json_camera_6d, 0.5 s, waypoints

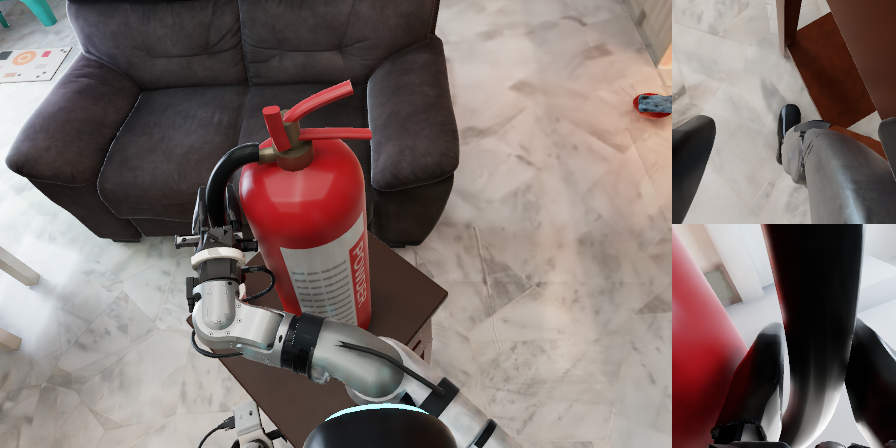R -158 -41 590, -16 -88 44, -97 7 -22, 25. L -152 445 954, -2 14 99, 95 -31 6, 89. Camera 1579, -8 -57 -82
{"right": {"position": [-0.158, -0.041, 0.590], "rotation": [-0.159, 0.464, 0.871, -0.974, 0.073, -0.216], "gripper": 0.025}, "left": {"position": [-0.152, 0.445, 0.954], "rotation": [-0.319, -0.940, 0.122, 0.947, -0.314, 0.064], "gripper": 0.089}}

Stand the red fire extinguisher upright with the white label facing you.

{"right": {"position": [-0.151, -0.040, 0.591], "rotation": [-0.142, 0.414, 0.899, -0.983, 0.045, -0.176], "gripper": 0.000}, "left": {"position": [-0.152, 0.445, 0.954], "rotation": [-0.319, -0.940, 0.121, 0.947, -0.314, 0.064], "gripper": 0.089}}
